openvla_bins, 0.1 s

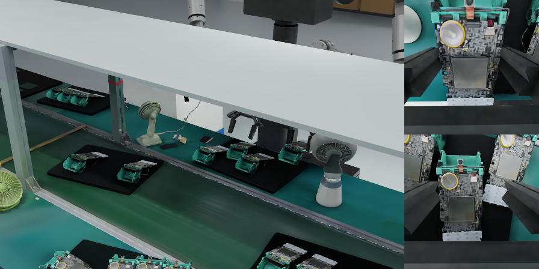R 148 4 1960, -32 94 -8, -90 -27 35, 73. L 342 43 1776, -13 95 28, -79 -27 55, 65. Camera 934, 0 -90 -43

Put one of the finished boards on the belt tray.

111 124 124 131 137 126 255 128 128 128 128 128 128 187
